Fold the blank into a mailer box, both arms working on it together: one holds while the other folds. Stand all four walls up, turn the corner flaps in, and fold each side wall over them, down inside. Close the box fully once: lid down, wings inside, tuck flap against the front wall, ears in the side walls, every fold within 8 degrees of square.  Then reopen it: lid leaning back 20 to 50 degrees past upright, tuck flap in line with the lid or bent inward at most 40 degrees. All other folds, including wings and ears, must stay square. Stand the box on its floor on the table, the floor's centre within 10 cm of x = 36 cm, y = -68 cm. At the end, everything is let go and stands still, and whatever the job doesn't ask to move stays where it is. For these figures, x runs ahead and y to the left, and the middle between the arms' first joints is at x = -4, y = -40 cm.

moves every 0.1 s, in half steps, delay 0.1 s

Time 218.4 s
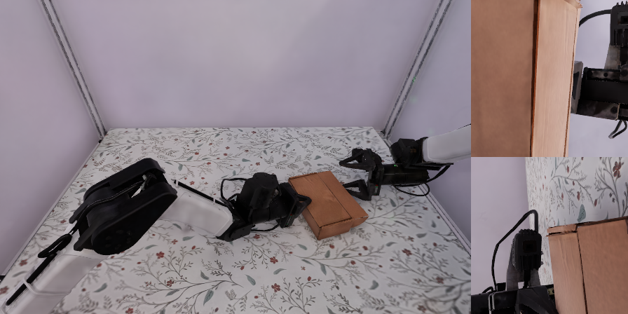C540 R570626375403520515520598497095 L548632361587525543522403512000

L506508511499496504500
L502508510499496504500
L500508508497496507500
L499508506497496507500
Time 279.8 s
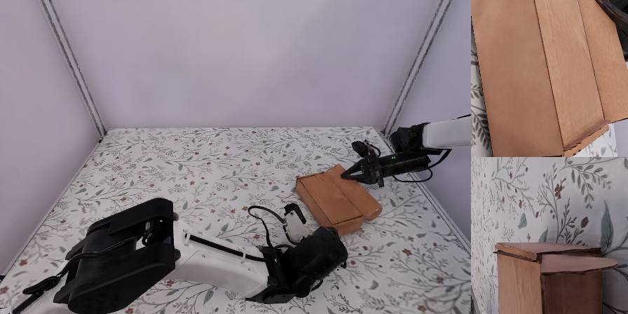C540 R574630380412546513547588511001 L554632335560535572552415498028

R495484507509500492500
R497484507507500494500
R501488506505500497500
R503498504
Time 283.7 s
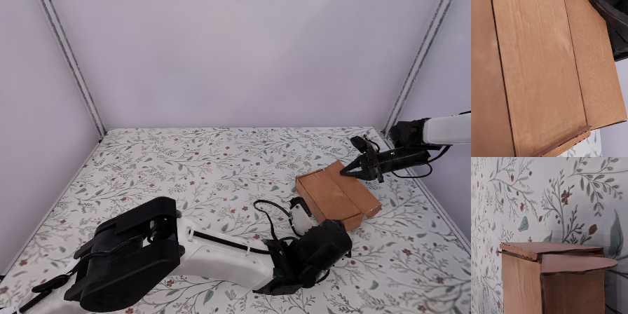C540 R573628380414549514551585516001 L558629338562532572549413497028

L491524506500498508500
L489522506500498508500
L491522504499498506500
L491522504499498506500
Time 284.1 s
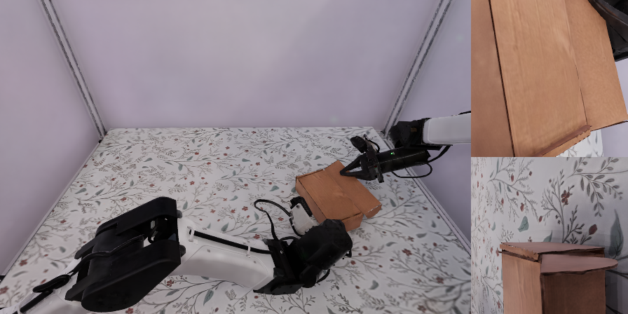C540 R573628380414549514551585516001 L558629338562532572549413497028

L491522504497498507500
L491522504499498506500
L491520504499498506500
L491520504499498506500
L488510502499498506500
L484500499499498506500
L480500500
L473500499
L472504502
L473504506497498507500
R502506500 L479508506497498507510
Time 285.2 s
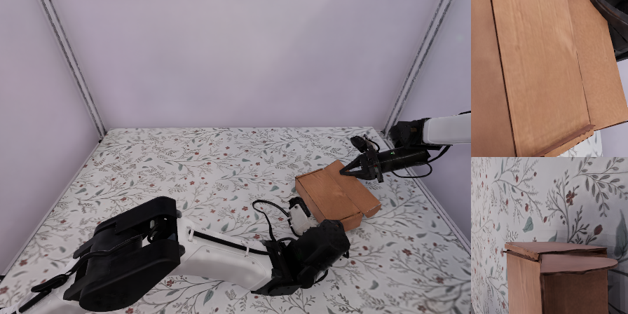C540 R573627380413547514549586515001 L557629338562531572548412496028

R502506500 L481510508497498507510
R502506500 L482516510498498509508
R504506499 L480524512496498511500
R504506499 L480526512496498511500
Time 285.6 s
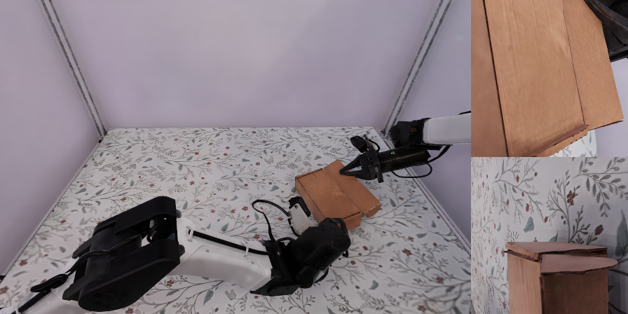C540 R573627380413547514549586515001 L558628338563530572547412496038

R502506500 L482528514496498511500
R502506500 L484530513496498511500
R502504500 L484532513496498511500
R502504500 L484532513497496513500
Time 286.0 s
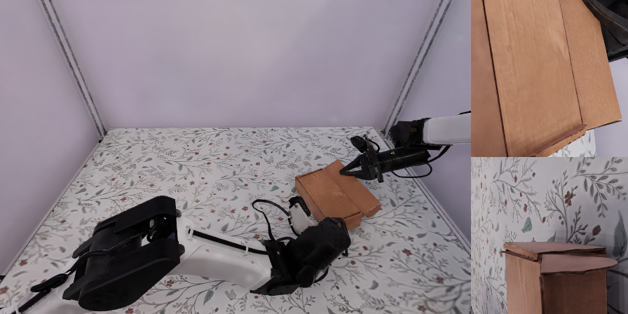C540 R573628381413548514550585515001 L558628338563530571546411496038

L484532511498496513500
L484532511498496513500
L482532512498496511500
L482532512498496511500
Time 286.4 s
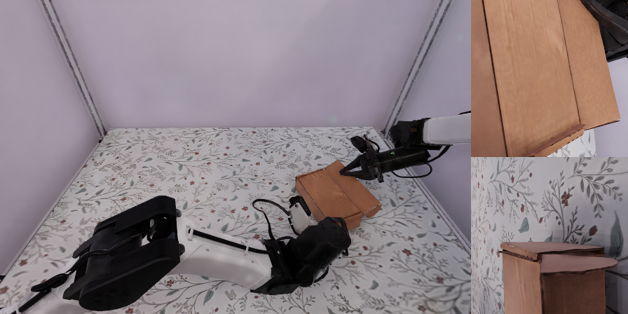C540 R573628381414549514551585515001 L558628338563530571546412496038

L482532512496496511500
L482534512497496513500
L482534512497496513500
L487508507497496515500
L490482500495496517500
L488462502497496515500
L486444503498496509500
L486444503
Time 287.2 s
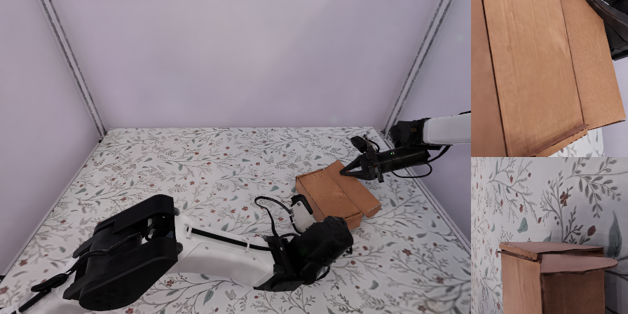C540 R574628381414549514551585515001 L558628338562534571551414497038

L488442502
L498434500502498491500
L512414489504500481500
L523406481505502476500
